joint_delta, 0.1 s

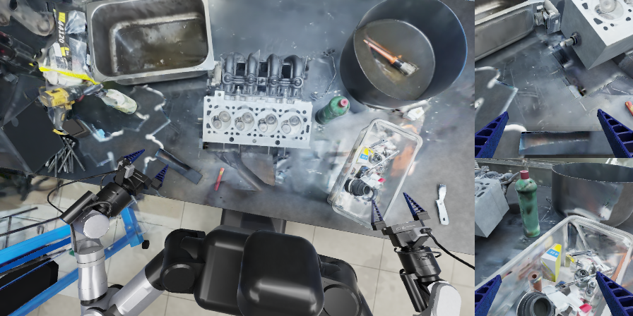R joints 76 -52 -52 -125 12 -42 -10, 243 -417 206, 89 37 -28, 39 -92 2, 103. L joints 65 51 69 -130 126 51 136, 251 409 206, 76 -33 -56, -39 -92 1, 103. Camera 281 62 1006, 2 6 -100, 16 -99 -6

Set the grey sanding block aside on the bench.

L519508508490491488461500
